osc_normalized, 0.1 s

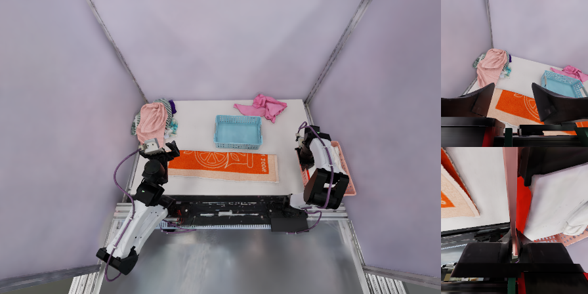R 198 -397 116, -1 -17 -99, -1 -99 17, 5. L 250 296 287, 98 19 -4, 19 -97 15, 89. Camera -143 14 986, 48 3 -88, 0 -100 -3

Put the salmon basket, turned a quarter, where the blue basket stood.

[0.033, 0.043, 0.007, 0.000, 0.002, 0.125, 1.00, 0.000, 0.000, 0.000, 0.000, 0.000, 0.000, -1.00]
